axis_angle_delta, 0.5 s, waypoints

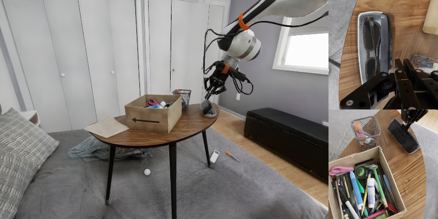R 635 -16 92, 28 37 -89, 53 71 46, 9. Camera 32 611 298, 82 -49 -30, -52 -85 -3

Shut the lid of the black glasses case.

position: 0.5 0.3 -0.9; rotation: -0.79 0.62 -0.06 24.4; gripper: 0.8
